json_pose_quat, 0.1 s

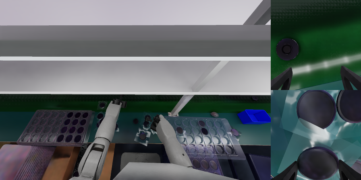R 396 -111 55, 1 4 -100, 90 -43 -1, 63. L 610 218 88, 42 -9 -90, -20 -98 0, 75. Base. Camera 164 59 1012, 56 2 -83, 2 -100 -1
{"right": {"position": [0.396, -0.111, 0.055], "rotation": [0.015, -0.846, -0.532, -0.014], "gripper": 0.063}, "left": {"position": [0.610, 0.218, 0.088], "rotation": [0.024, 0.970, -0.097, 0.220], "gripper": 0.075}, "base": [0.000, 0.000, 0.000]}

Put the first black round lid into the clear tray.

{"right": {"position": [0.396, -0.119, 0.074], "rotation": [0.014, -0.851, -0.525, -0.023], "gripper": 0.050}, "left": {"position": [0.599, 0.202, 0.091], "rotation": [0.026, 0.968, -0.103, 0.226], "gripper": 0.076}}
